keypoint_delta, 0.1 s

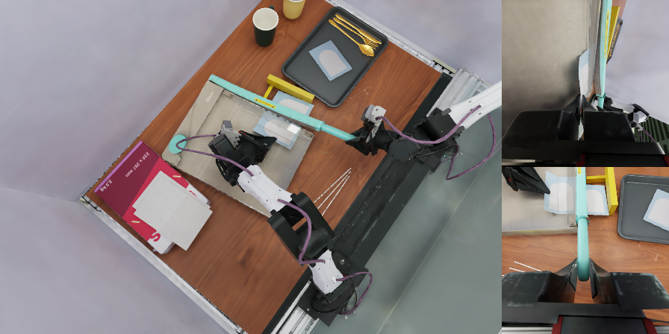R 307 856 289, -76 51 41, 49 2 87, 22. L 63 893 297, 44 50 74, 24 -86 44, 1. Camera 954, 0 97 22, 100 0 0

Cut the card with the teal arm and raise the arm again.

R500526499512511505500509486 L500500500499504497501497501
